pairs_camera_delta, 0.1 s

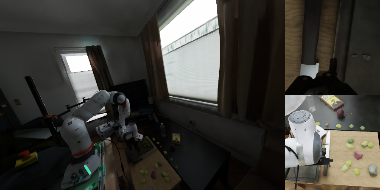R -61 636 905, 13 97 21, -51 -11 85, 56. Camera 885, -18 -96 -22

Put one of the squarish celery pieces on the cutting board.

position x=+16 y=+6 z=-86 rotation rx=+0.9 ry=-2.9 rz=-2.1 grip=-1
